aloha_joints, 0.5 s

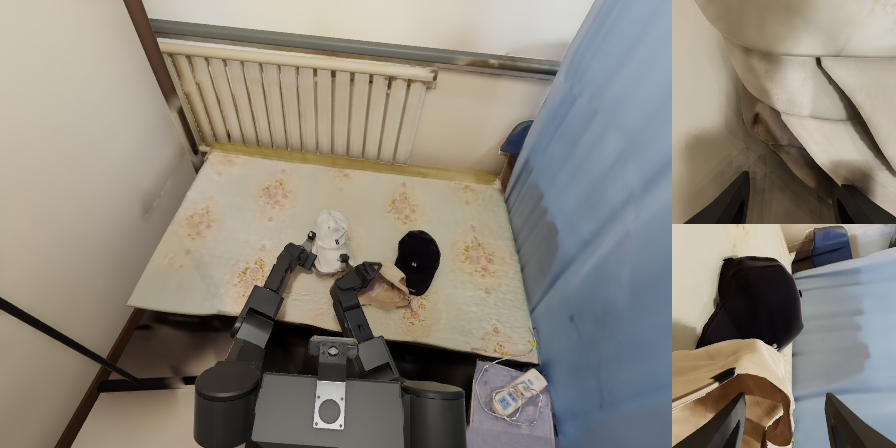R joints -21 -10 23 -76 76 1 77, 519 -138 143, 63 -75 -21, -2 -28 96, 49. L joints 42 -7 -23 49 20 -13 -62, 611 128 25, 39 -19 -90, -43 -90 0, 49. Camera -118 -3 1204, 62 2 -79, 5 -100 2
[0.732, -0.123, -0.408, 0.857, 0.348, -0.223, -1.079, 0.49, -0.368, -0.167, 0.400, -1.333, 1.325, 0.025, 1.347, 0.49]

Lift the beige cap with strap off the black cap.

[0.732, -0.123, -0.408, 0.857, 0.348, -0.223, -1.079, 0.49, -0.374, -0.157, 0.392, -1.324, 1.319, 0.020, 1.346, 0.00]
